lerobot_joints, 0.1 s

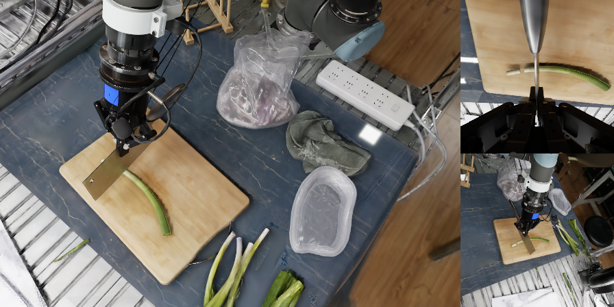R joints -19 -87 109 -130 -84 -198, 604 -51 106, 35 1 -94, -3 100 0, 3. Camera 793 317 754, -41 -27 -87, -60 80 4
{"j1.pos": -18.6, "j2.pos": -87.0, "j3.pos": 109.1, "j4.pos": -129.8, "j5.pos": -83.9, "j6.pos": -197.6, "grip.pos": 4}

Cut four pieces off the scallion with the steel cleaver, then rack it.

{"j1.pos": -18.6, "j2.pos": -86.9, "j3.pos": 109.5, "j4.pos": -130.3, "j5.pos": -83.9, "j6.pos": -197.6, "grip.pos": 0}
